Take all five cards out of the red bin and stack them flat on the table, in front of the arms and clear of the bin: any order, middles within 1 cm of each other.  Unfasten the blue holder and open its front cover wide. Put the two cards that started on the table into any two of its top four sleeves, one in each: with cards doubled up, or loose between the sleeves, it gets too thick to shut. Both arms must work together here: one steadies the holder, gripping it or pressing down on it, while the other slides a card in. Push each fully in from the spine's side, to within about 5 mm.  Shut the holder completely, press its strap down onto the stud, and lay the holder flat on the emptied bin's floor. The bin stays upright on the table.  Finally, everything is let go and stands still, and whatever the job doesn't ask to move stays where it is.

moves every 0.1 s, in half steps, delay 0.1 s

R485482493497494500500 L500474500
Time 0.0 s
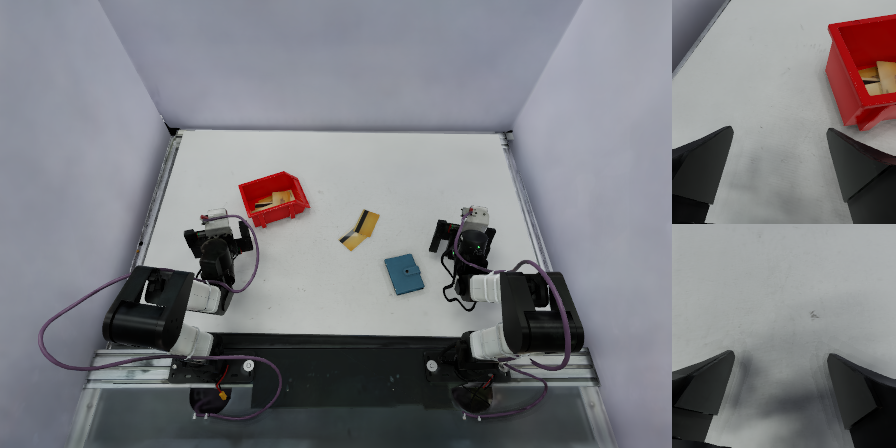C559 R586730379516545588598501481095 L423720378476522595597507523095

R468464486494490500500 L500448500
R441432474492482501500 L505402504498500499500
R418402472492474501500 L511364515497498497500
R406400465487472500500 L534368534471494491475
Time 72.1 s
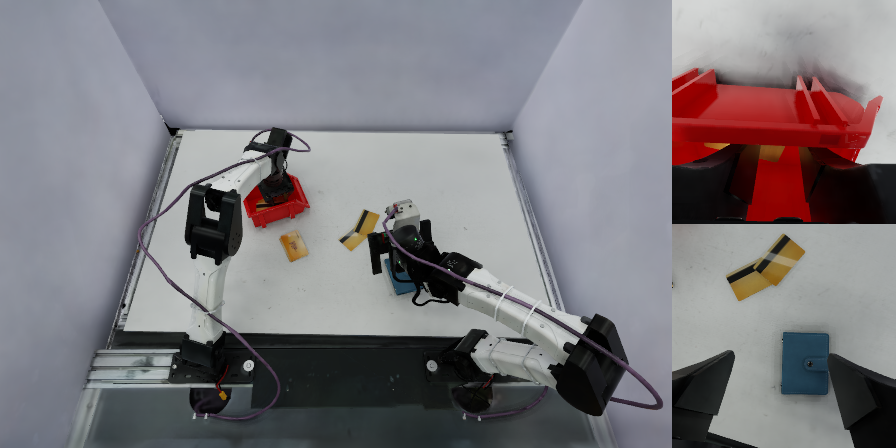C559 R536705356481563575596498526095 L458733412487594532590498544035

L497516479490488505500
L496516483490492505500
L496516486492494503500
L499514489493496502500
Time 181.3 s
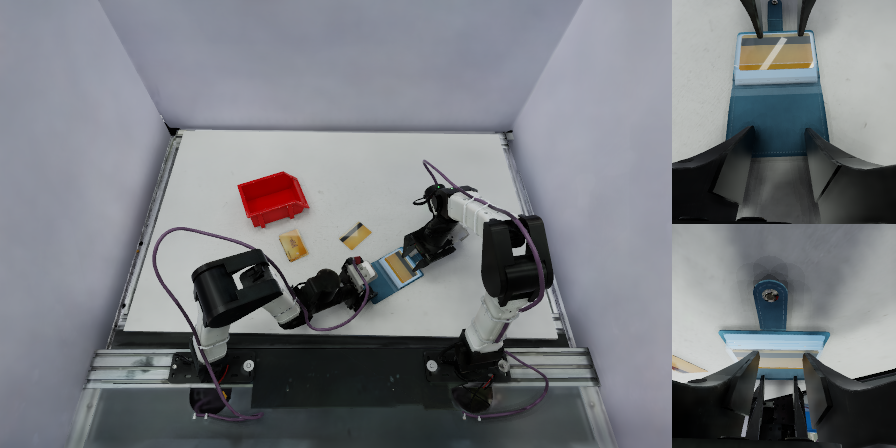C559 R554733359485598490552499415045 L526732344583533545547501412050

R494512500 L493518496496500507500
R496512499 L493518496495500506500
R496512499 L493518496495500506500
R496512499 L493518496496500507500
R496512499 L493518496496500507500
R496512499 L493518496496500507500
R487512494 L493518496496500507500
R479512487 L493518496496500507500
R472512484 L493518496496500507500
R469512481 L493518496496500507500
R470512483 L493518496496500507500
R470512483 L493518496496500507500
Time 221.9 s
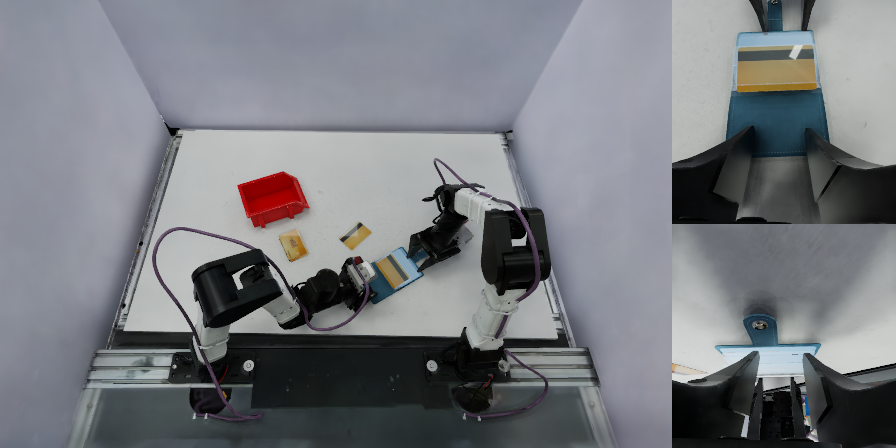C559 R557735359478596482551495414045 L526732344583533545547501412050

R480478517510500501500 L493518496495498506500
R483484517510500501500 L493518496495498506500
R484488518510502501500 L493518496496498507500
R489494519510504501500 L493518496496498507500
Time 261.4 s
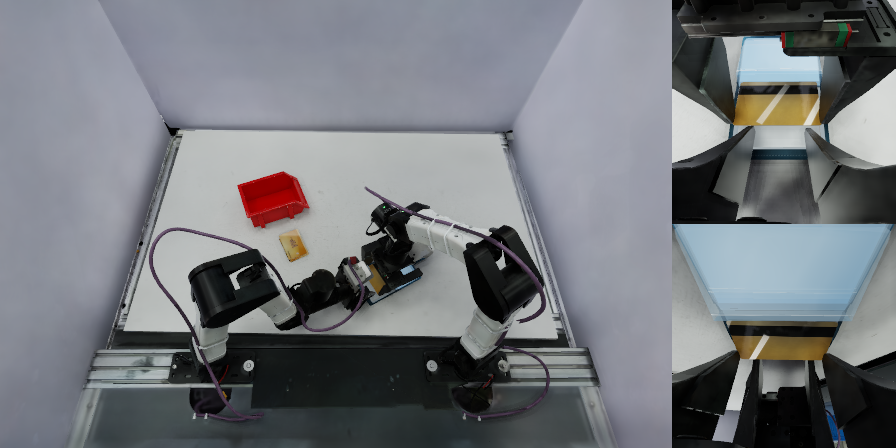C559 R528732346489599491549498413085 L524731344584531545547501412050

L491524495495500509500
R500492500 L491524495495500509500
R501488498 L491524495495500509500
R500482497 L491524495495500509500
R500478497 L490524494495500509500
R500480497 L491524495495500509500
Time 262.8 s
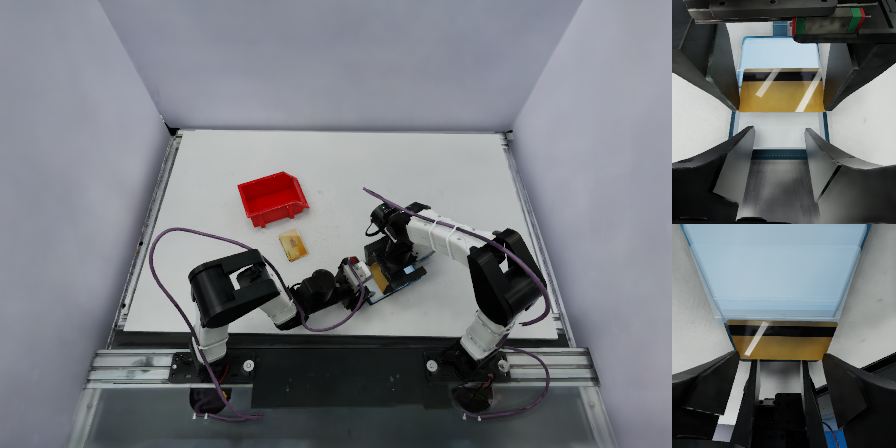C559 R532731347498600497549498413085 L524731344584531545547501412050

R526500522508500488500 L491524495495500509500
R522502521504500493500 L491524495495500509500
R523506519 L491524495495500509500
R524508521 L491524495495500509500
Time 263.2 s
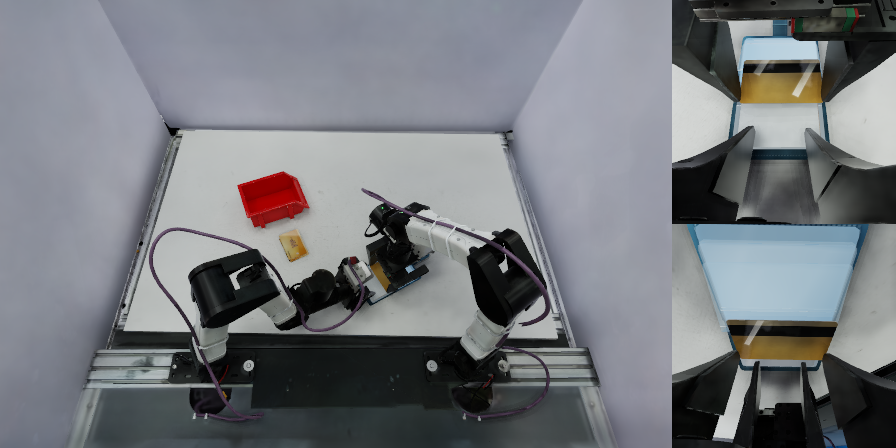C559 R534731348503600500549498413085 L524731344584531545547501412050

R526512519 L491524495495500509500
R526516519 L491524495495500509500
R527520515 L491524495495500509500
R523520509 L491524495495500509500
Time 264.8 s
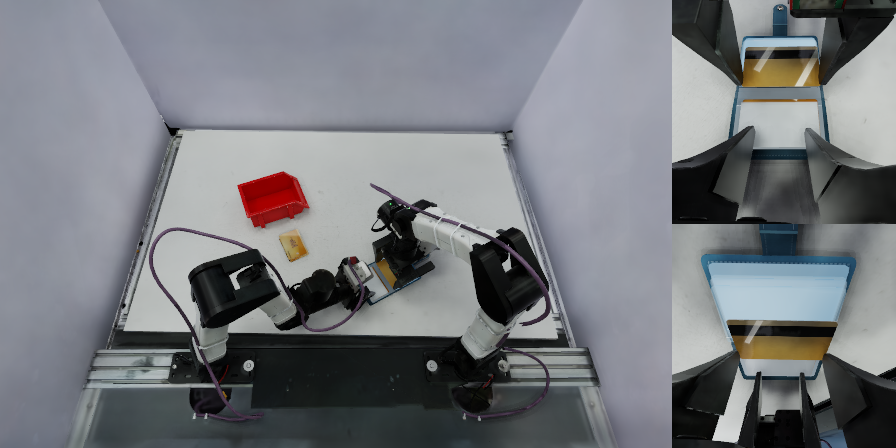C559 R538732351504600500549498413085 L524731344584531545547501412050

R468490488488500524500 L491524495495500509500
R465490486486500525500 L491524495495500509500
R463492484485500527500 L491524495495500509500
R472494489489498522500 L491524495495500509500
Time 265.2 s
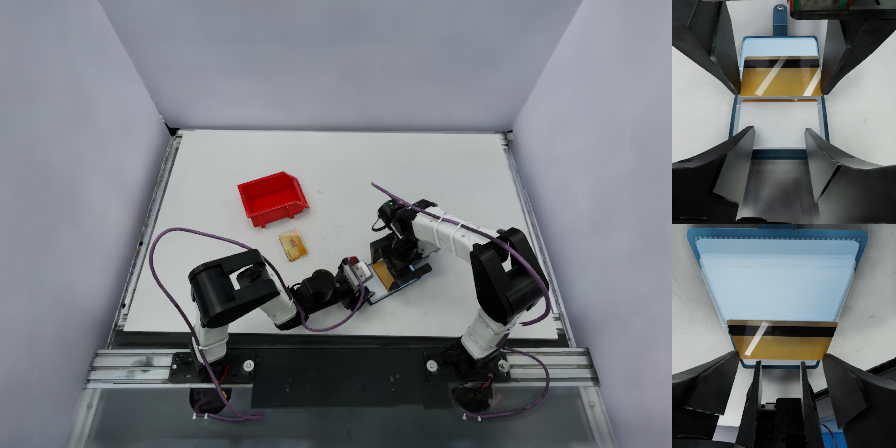C559 R534731349496600496549498413085 L524731344584531545547501412050

R480496493493498515500 L491524495495500509500
R490500497495498509500 L491524495495500509500
R494502495495498506500 L491524495495500509500
R495502496496498505500 L491524495495500509500
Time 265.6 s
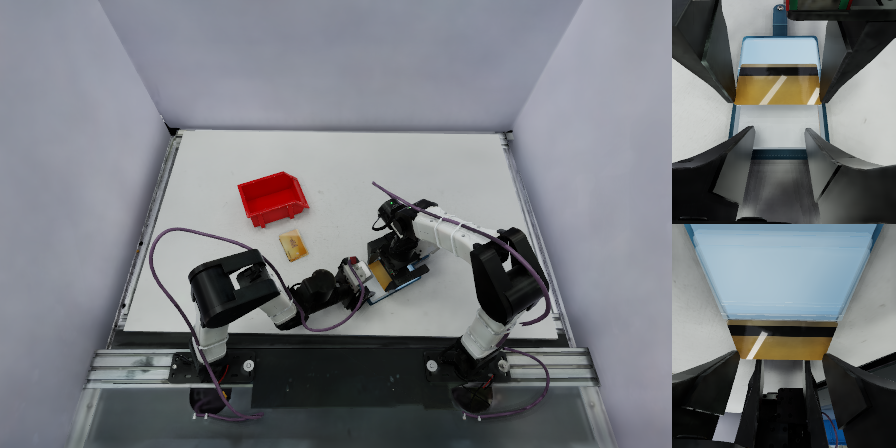C559 R532730348490599494549499413085 L524731344584531545547501412050

R498502496496498505500 L491524495495500509500
R500502497 L491524495495500509500
R500504497 L491524495495500509500
L491524495495500509500
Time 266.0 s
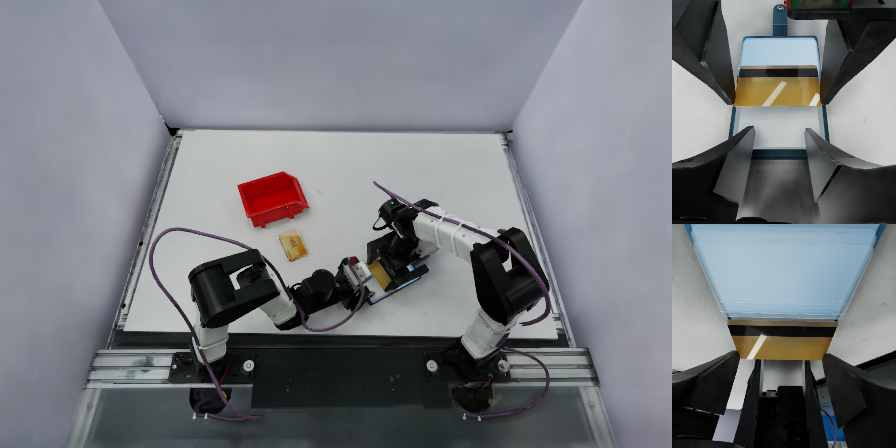C559 R532730348489599493549499413085 L524731344584531545547501412050

L491524495495500509500
L491524495495500509500
L491524495495500509500
R506504502 L491524495495500509500
R509502505 L491524495495500509500
R513504509 L491524495495500509500
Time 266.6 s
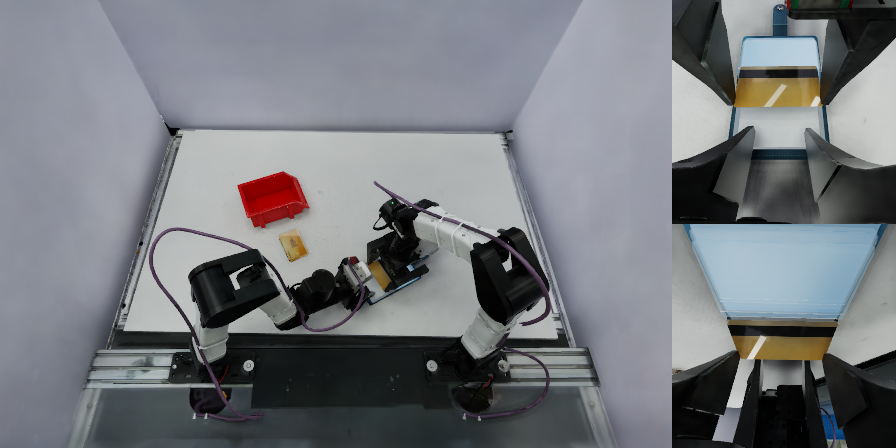C559 R532730348488599492550499413085 L524731344584531545547501412050

R516504509 L491524495495500509500
R512508508 L491524495495500509500
R509512505 L491524495495500509500
R507516504 L491524495495500509500
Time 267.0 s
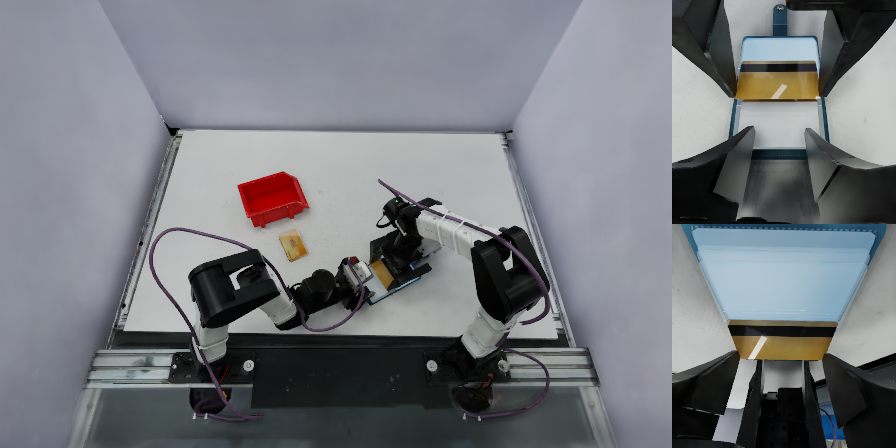C559 R534731349488599492549499413085 L524731344584531545547501412050

R507518504 L491524495495500509500
R506514502 L491524495495500509500
R503508503 L491524495495500509500
R503508500 L491524495495500509500
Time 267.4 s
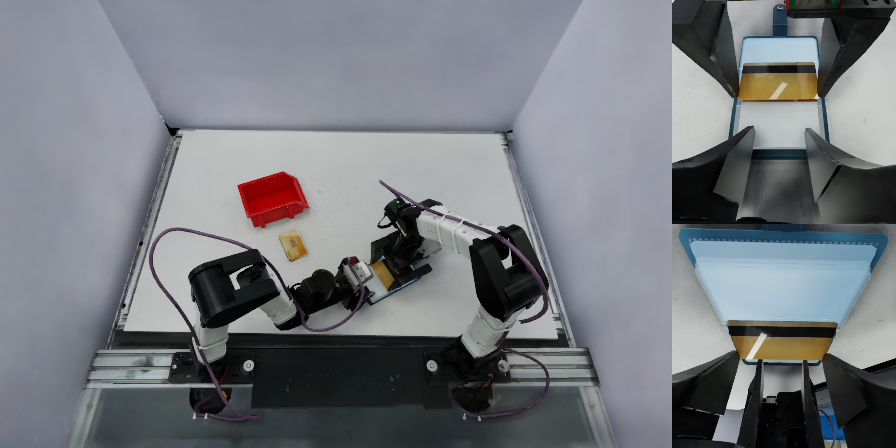C559 R534732349488599492550499413085 L524731344584531545547501412050

R503508500 L491524495495500509500
R503506500 L491524495495500509500
R504506498 L491524495495500509500
R504500498 L491524495495500509500
R503494500 L490524494495500509500
R501486498 L491524495495500509500
R502480501 L491524495495500509500
R502480501 L491524495495500509500
R502480501 L491524495495500509500
R496482499 L491524495495500509500
R490484497 L491524495495500509500
R484488497 L491524495495500509500
R480488499 L491524495495500509500
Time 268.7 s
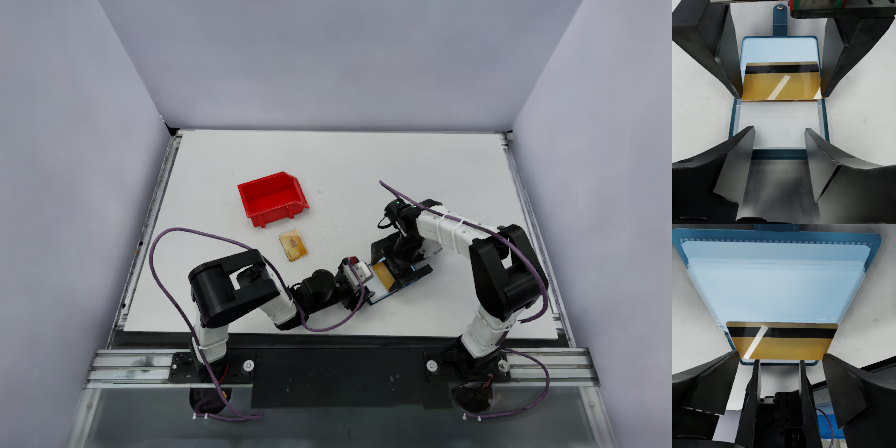C559 R535733349488599491550498413085 L524731344584531545547501412050

R480490499 L491524495495500509500
R484488500 L491524495495500509500
R489488504 L490524494495500509500
R490488505 L491524495495498509500
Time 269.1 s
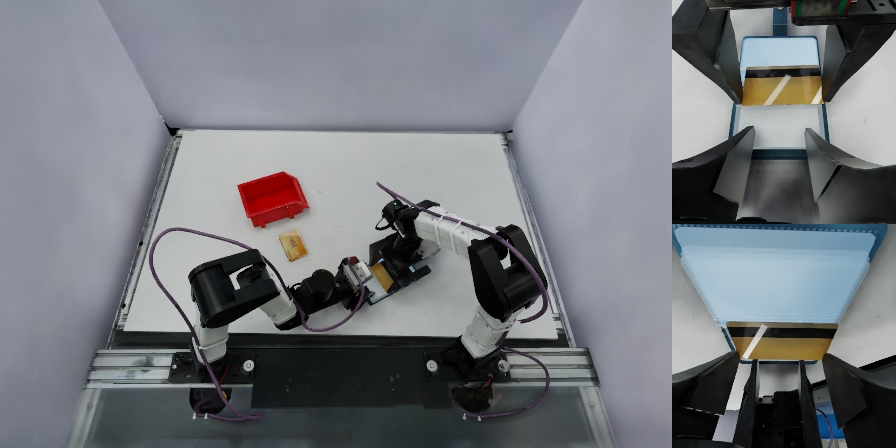C559 R533733348488599490551498414085 L524731344584531545547501412050

R490488505 L491524495495500509500
R490488505 L491524495495500509500
R490488505 L491524495495500509500
R492490506 L490524494495500509500
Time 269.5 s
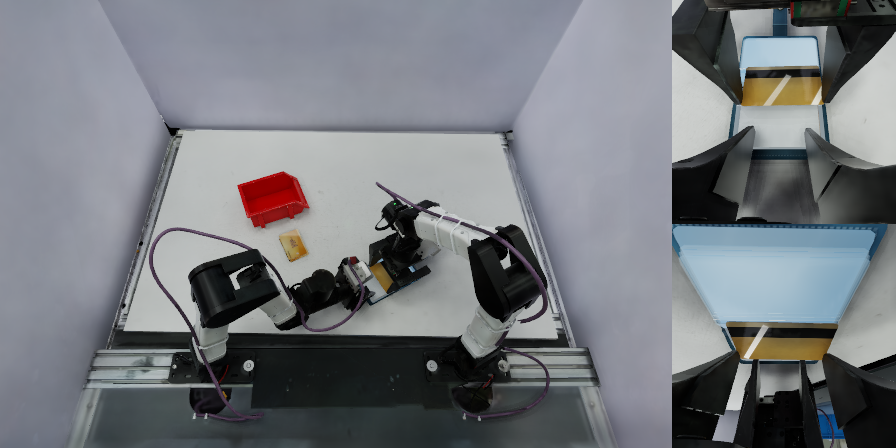C559 R533732348488599490550497413085 L524731344584531545547501412050

R495490506 L491524495495500509500
R498492506 L491524495495500509500
R499496502 L491524495495500509500
R500496500 L491524495495500509500
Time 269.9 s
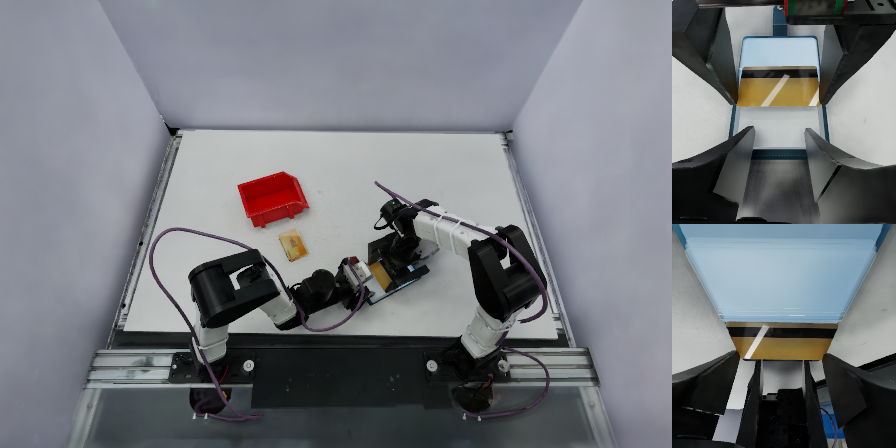C559 R532732348488599491549498413085 L524731344584531545547501412050

L491524495495500509500
L491524495495500509500
L491524495495500509500
L491524495495500509500
L491524495495500509500
L491524495495500509500
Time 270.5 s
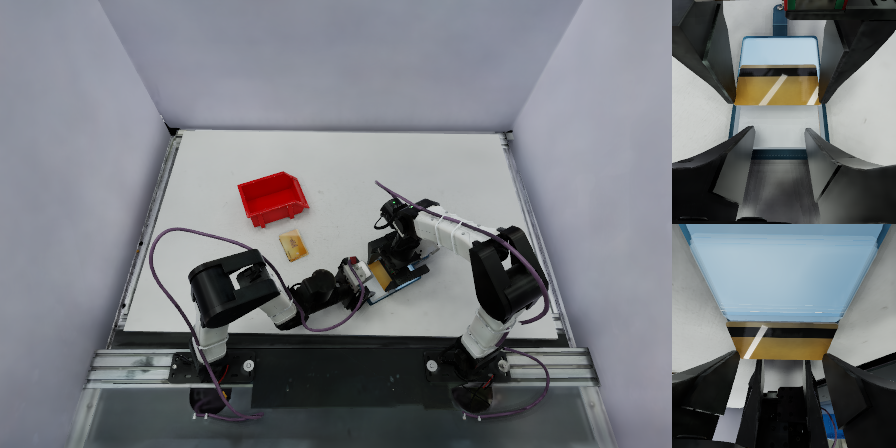C559 R532731348488599492549499413085 L524731344584531545547501412050

L491524495495500509500
R501504498 L491524495495500509500
R500508497 L491524495495500509500
R500510497 L491524495495500509500
R498514496 L491524495495500509500
R500514497 L491524495495500509500
R500512497 L491524495495500509500
R503512497 L491524495495500509500
R504512495 L491524495495500509500
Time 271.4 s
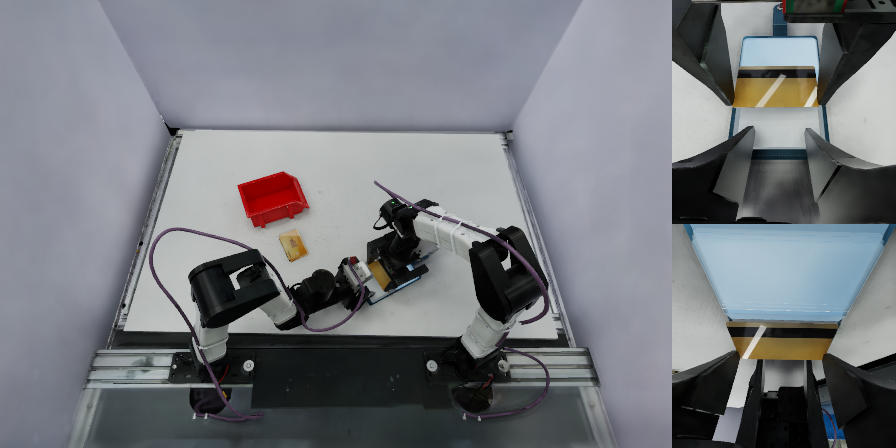C559 R532731349487599492550500413085 L524731344584531545547501412050

R504512495 L491524495495500509500
R504512495 L491524495495500509500
R503510497 L491524495495500509500
R501508498 L491524495495500509500
R500506500 L491524495495500509500
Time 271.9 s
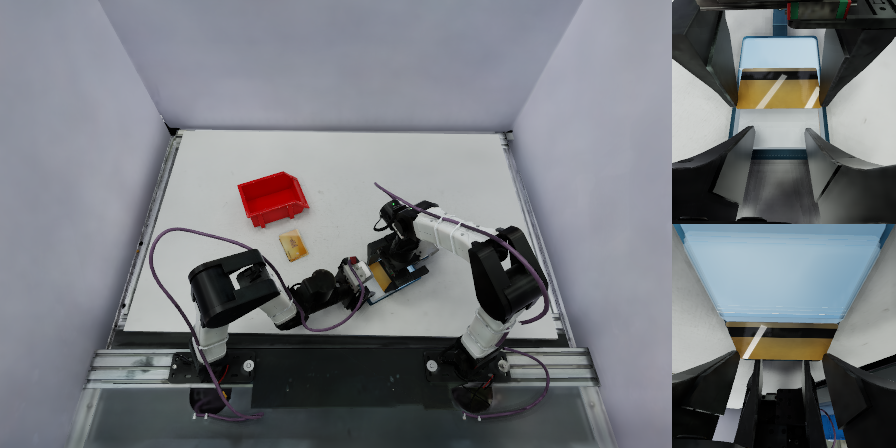C559 R532732348487599492549499413085 L524731344584531545547501412050

R501506498 L491524495495500509500
R501504498 L491524495495500509500
L491524495495500509500
L491524495495500509500
R501504498 L491524495495500509500
R500506500 L491524495495500509500
R498510499 L491524495495500509500
R498512499 L491524495495500509500
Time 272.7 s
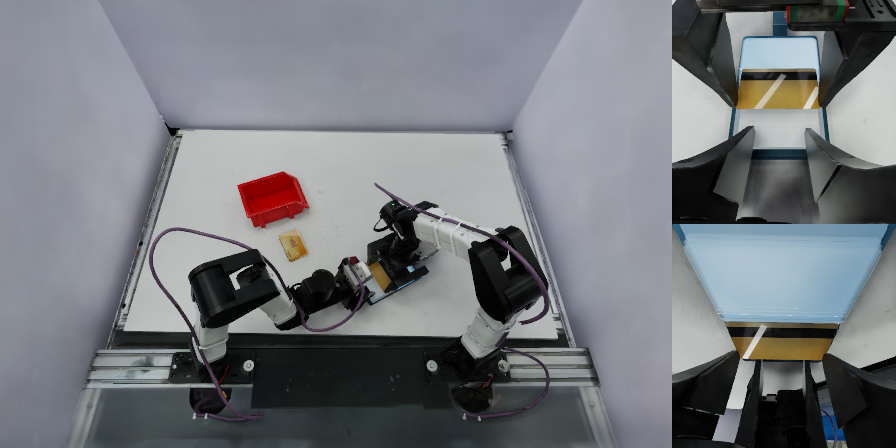C559 R532732348487599493549500413085 L524731344584531545547501412050

R500514497 L491524495495500509500
R500512497 L491524495495500509500
R498510499 L491524495495500509500
R498508499 L491524495495500509500
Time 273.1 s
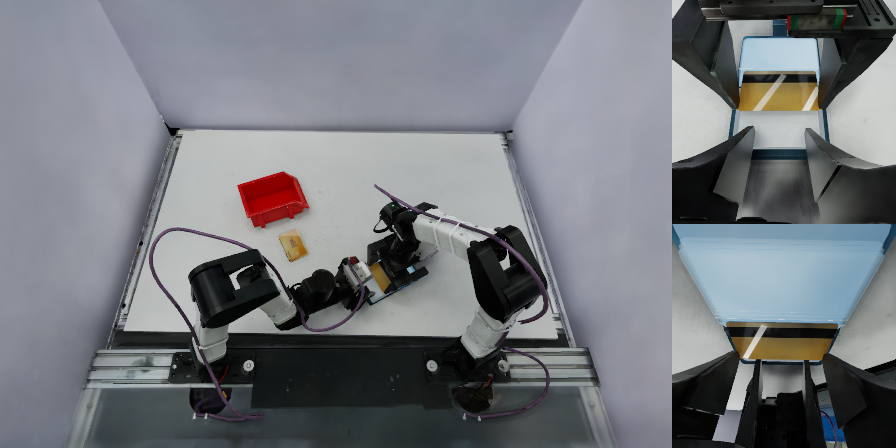C559 R532733348487599492549500413085 L524731344584531545547501412050

R498508499 L491524495495500509500
R500508497 L491524495495500509500
R500508497 L491524495495500509500
R500506497 L491524495495500509500
R501506496 L491524495495500509500
R500504497 L491524495495500509500
L491524495495500509500
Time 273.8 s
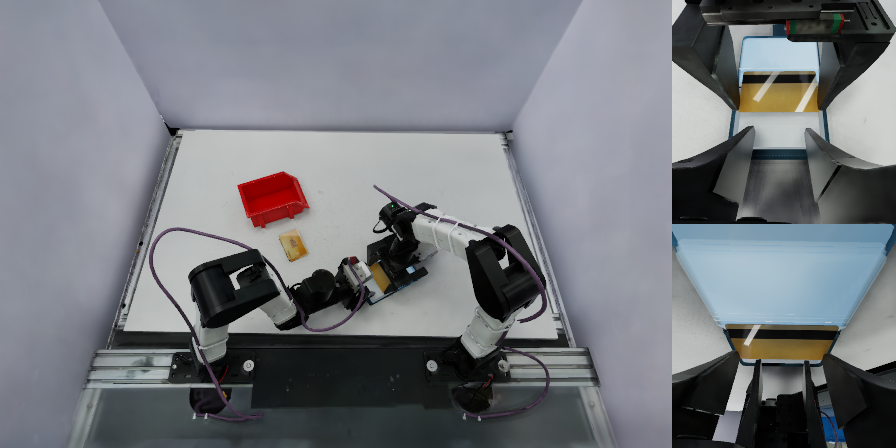C559 R532734348488599492549499413085 L524731344584531545547501412050

L491524495495500509500
L491524495495500509500
L491524495495500509500
L491524495495498509500
R504500501 L491524495495500509500
R507500504 L491524495495500509500
R510500506 L491524495495500509500
R515500507 L491524495495500509500
R515498507 L490524494495500509500
R516498509 L491524495495500509500
R516500509 L491524495495500509500
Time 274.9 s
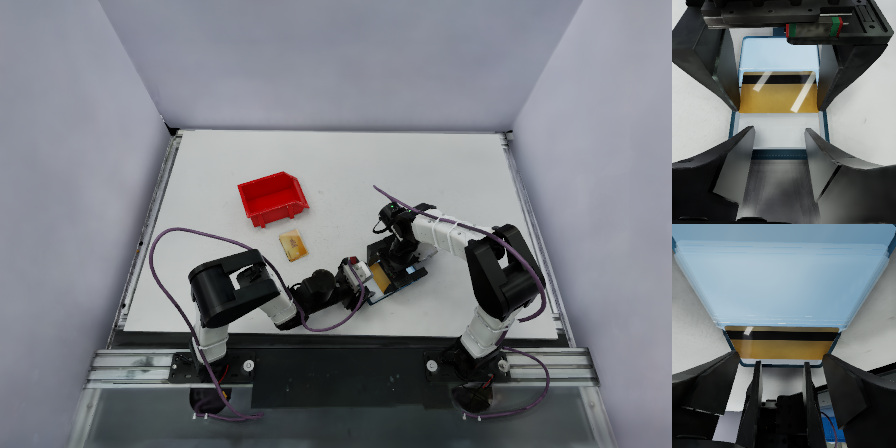C559 R532734348488599492549499413085 L524731344584531545547501412050

R515500507 L491524495495500509500
R512498505 L491524495495500509500
R510498503 L491524495495500509500
R510498503 L491524495495500509500
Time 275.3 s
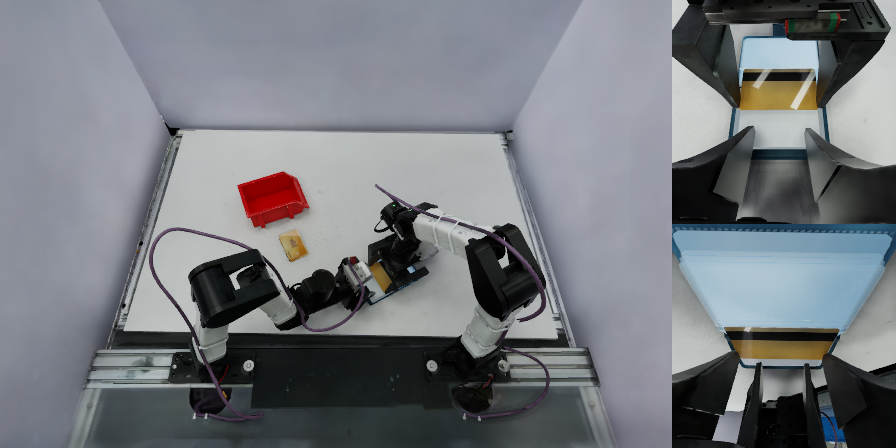C559 R533734348487599492549499413085 L524731344584531545547501412050

R510498503 L491524495495500509500
R506498502 L491524495495500509500
R503498500 L491524495495500509500
L491524495495500509500
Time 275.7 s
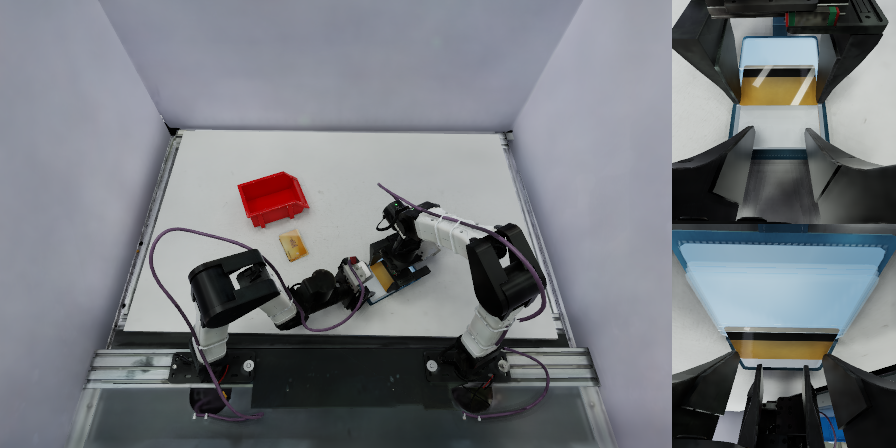C559 R534734349487599492549499413085 L524731344584531545547501412050

L491524495495500509500
L490524494495500509500
R509498505 L491524495495500509500
R516498509 L491524495495500509500
R524498512 L491524495495500509500
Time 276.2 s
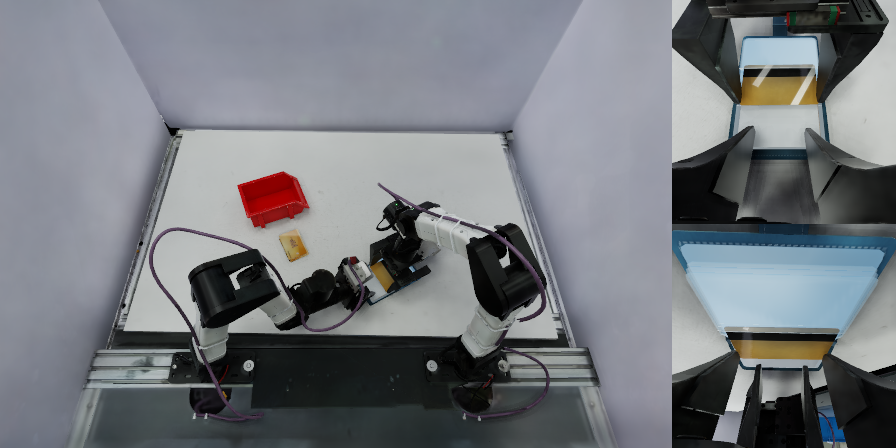C559 R534734349488599492550499413085 L524731344584531545547501412050

R522498514 L491524495495500509500
R518498510 L491524495495500509500
R515498510 L491524495495500509500
R515496510 L491524495495498509500
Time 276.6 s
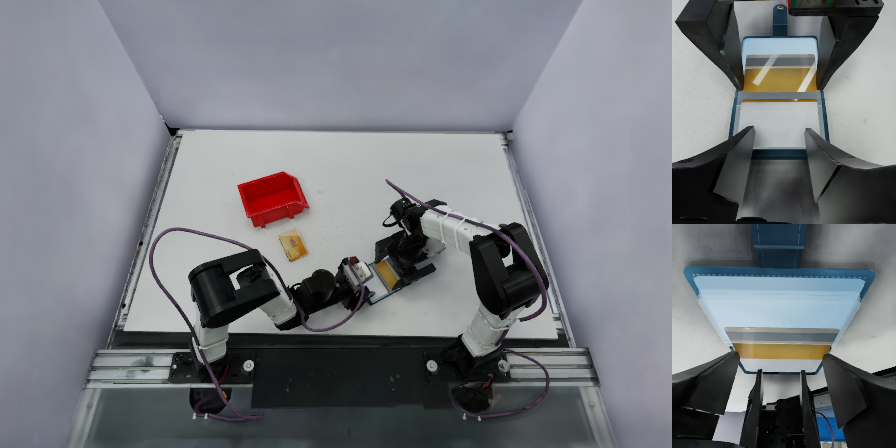C559 R538735351488599492549499413085 L524731344584531545547501412050

R517496511 L491524495495500509500
R512496510 L491524495495500509500
R506496508 L491524495495500509500
R503496505 L491524495495500509500
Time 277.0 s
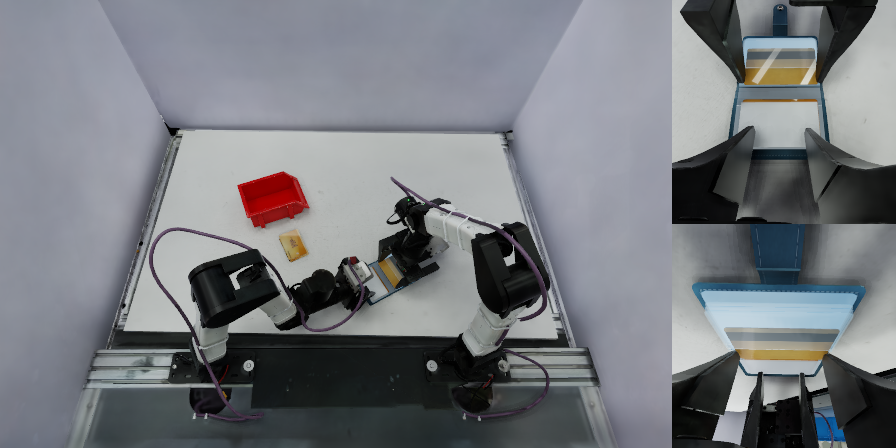C559 R540735352487599492549499413085 L524731344584531545547501412050

R502496504 L490524494495500509500
R502496504 L491524495495500509500
R502496504 L491524495495498509500
R502496504 L491524495495498509500
R500496503 L491524495495500509500
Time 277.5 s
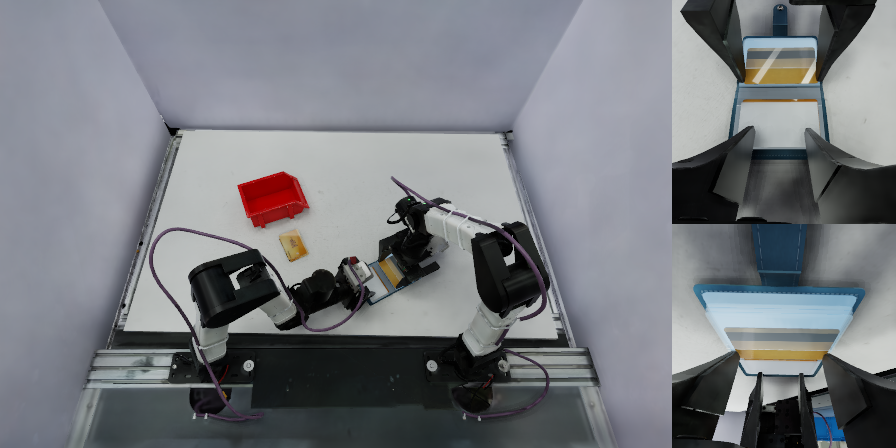C559 R540735352487599492550499413085 L524731344584531545547501412050

R500496503 L491524495495500509500
R500498503 L491524495497500510500
R499498504 L491524495495498509500
L491524495495498509500
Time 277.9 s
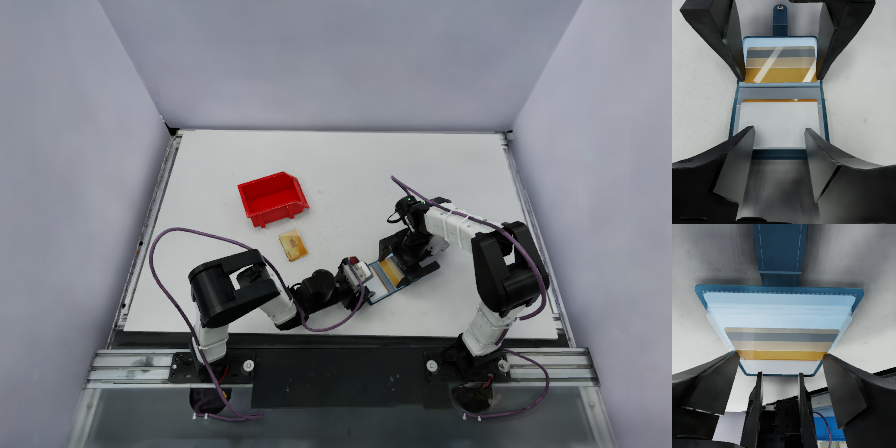C559 R540734352488599491550499413085 L524731344584531545547501412050

L491524495495500509500
L491524495495500509500
L491524495497500510500
L491524495495500509500
L491524495495498509500
L491524495495500509500
L491524495495500509500
L491524495495500509500
L491524495495500509500
R499498502500502500514 L491524495495500509500
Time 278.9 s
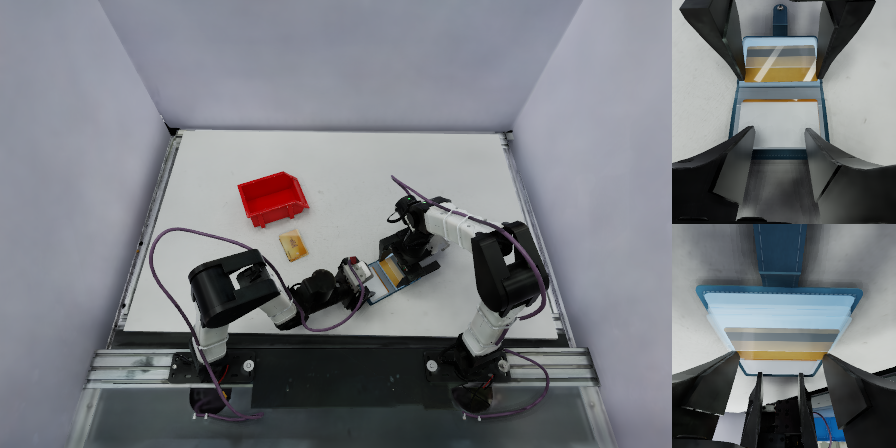C559 R540734352488599491550498413085 L524731344584531545547501412050

R499498502500502500510 L491524495495500509500
R499500502500502500508 L491524495495500509500
L491524495495500509500
R498488499 L491524495495498509500
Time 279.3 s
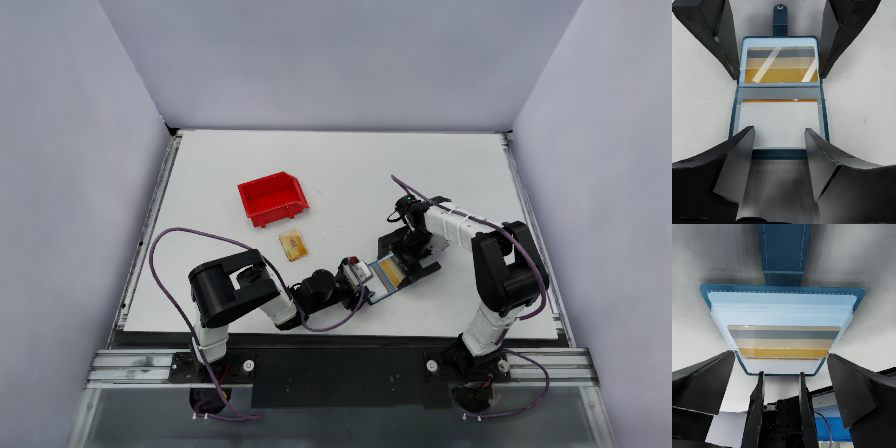C559 R540734353488599492550499413094 L524731344584531545547501412050

R498474499 L491524495495500509500
R498462499 L491524495495500509500
R501456496 L491524495495500509500
R503464500500466497494 L491524495495500509500
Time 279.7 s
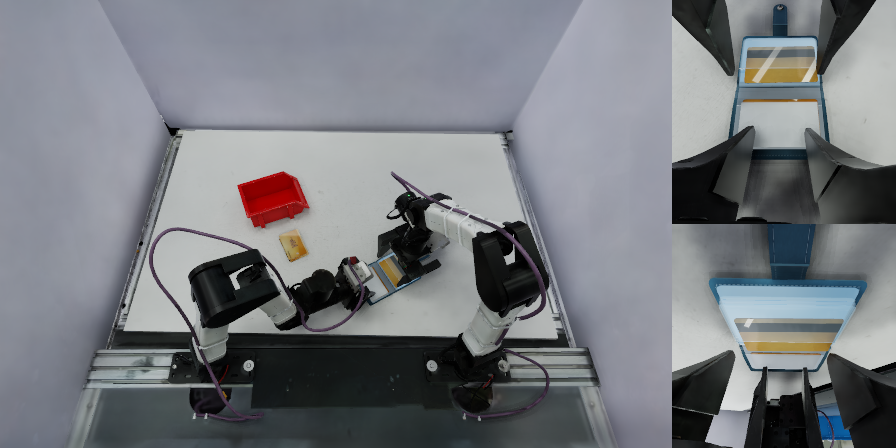C559 R540732354488599492549499413094 L524731344584531545547501412050

R505472504502430494494 L491524495495500509500
R507482511505400494495 L491524495495500509500
R510498506503384490500 L491524495495500509500
R512504495502374488500 L491524495495500509500
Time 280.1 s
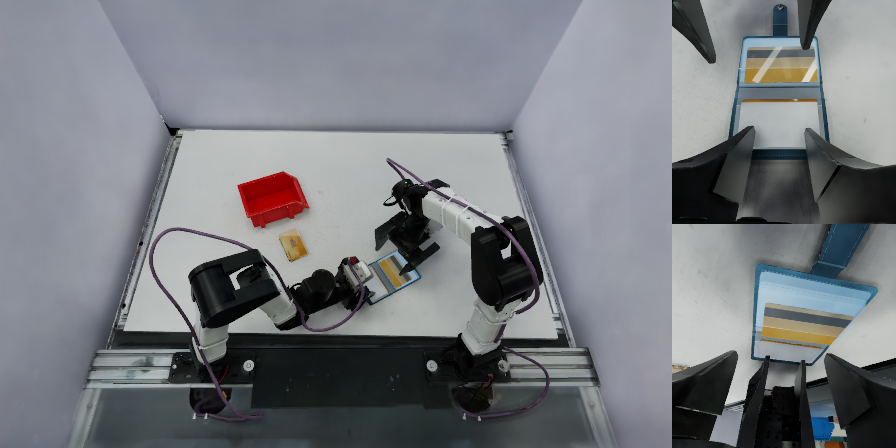C559 R539727358491599493569501428089 L524731344584531545547501412050

R511500493505370488500 L491524495495500509500
R511498499508368491500 L491524495495500509500
R513500503508368491500 L491524495495500509500
R512504505508368494500 L491524495495500509500
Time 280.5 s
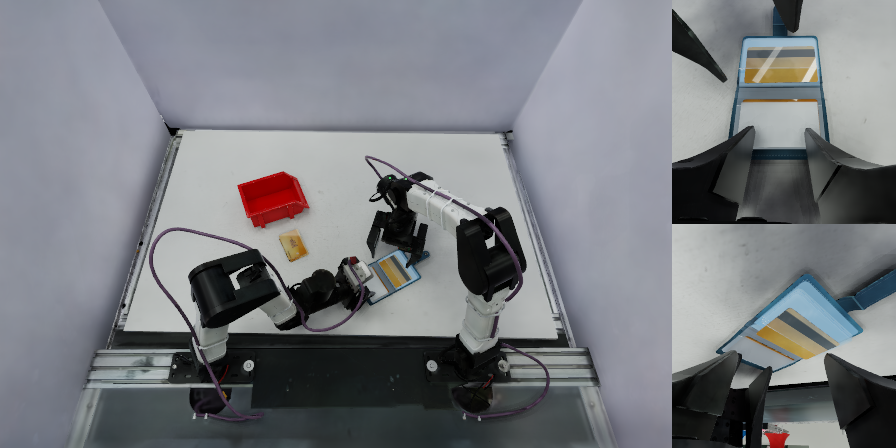C559 R539728359499600494597499477088 L524731344584531545547501412050

R512508508510366495500 L491524495495498509500
R510512506508390497500 L490524494495498509500
R507516511507416498500 L491524495495500509500
R506518508506446500500 L491524495495500509500
